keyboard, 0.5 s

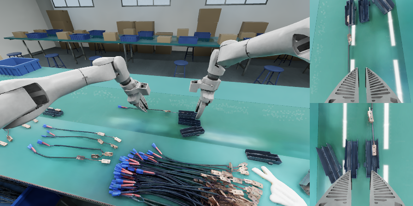R 258 502 578, -11 99 2, 20 0 98, 53. L -59 491 607, 34 91 23, -20 31 -93, 19. Base. Camera 564, 0 59 81, 100 1 0

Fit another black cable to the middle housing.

R> a5 f5 s34 i1 j2 L> a130 r4 s50 k6 e1 j2 z2
